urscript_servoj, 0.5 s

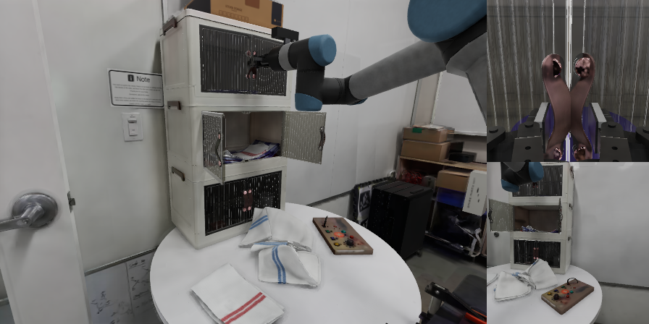R joints -197 -62 76 -194 -72 0, 843 -39 680, 100 2 0, 2 -100 0, 29. Camera 130 501 538, 80 -55 -23, -57 -82 1
servoj([-3.4399, -1.0748, 1.3224, -3.3922, -1.2573, 0.0003])
rq_move(168)

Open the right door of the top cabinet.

servoj([-3.4548, -1.1404, 1.4183, -3.4144, -1.2433, -0.0035])
rq_move(131)
